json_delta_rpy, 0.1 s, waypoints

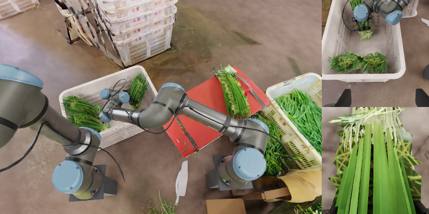R 628 164 189, 32 -51 -80, 84 54 -1, 88. L 302 675 666, 20 -53 -82, -93 -36 0, 88. Camera -119 -15 1387, 48 -1 -88, -7 -100 -2

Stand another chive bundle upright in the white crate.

{"right": {"position": {"x": -1.3, "y": -2.2, "z": -2.6}, "rotation": {"roll": -0.2, "pitch": 0.3, "yaw": 0.0}}, "left": {"position": {"x": 0.0, "y": 0.7, "z": 0.9}, "rotation": {"roll": 0.7, "pitch": 0.2, "yaw": 0.1}}}
